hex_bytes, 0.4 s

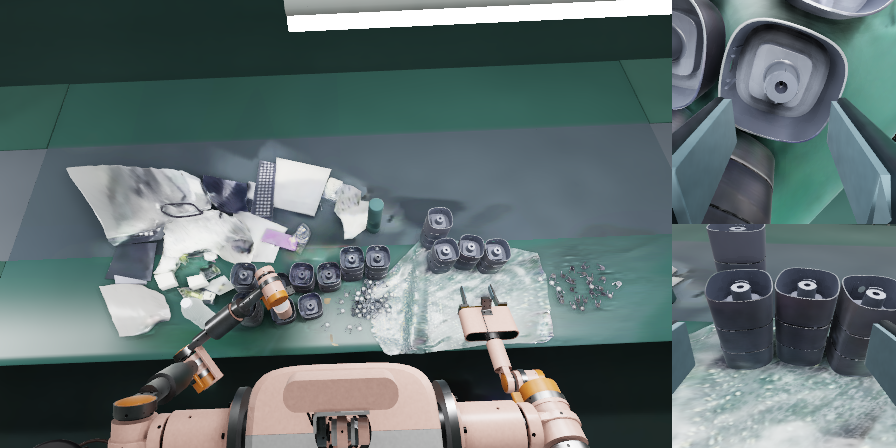R 400 1216 385, -3 34 94, 100 -2 4, 78. L -211 1299 367, 0 100 -1, 52 -1 -85, 41. Camera 1401, -2 89 45, 100 2 0

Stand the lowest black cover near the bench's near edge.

80080080080080080000092945E74D80F7DB80A753
